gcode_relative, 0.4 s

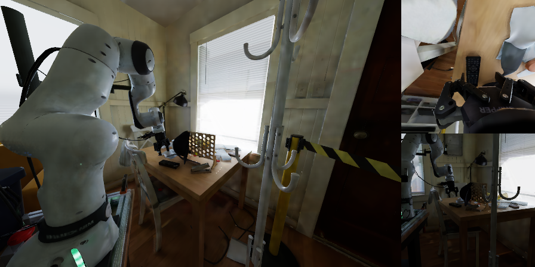R 292 503 91, 16 -14 -98, 74 67 2, 88. Camera 176 -372 439, 42 88 -22, 90 -43 2

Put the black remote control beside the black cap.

G91 G1 X-1.0 Y2.4 Z4.1 A0.0 B0.0 C0.1 S88.2
